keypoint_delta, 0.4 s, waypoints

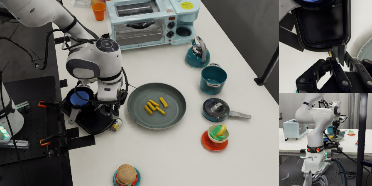R -106 948 736, -1 100 -1, 76 1 65, 27. Camera 1031, 0 75 66, 100 0 0

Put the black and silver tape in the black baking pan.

R437499511525501518482499485
